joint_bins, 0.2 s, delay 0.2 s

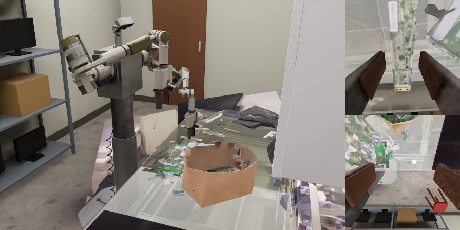R joints 27 40 -103 -68 -108 -125, 422 -370 449, -2 -4 -100, 2 -100 3, 84. L joints 33 51 -108 -59 78 -66, 376 257 23, 0 0 -100, -9 -100 0, 47. Camera 950 -1676 906, -32 88 -34, 94 34 0

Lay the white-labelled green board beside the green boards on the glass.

128 128 128 128 128 128 255 129 128 128 128 128 128 141
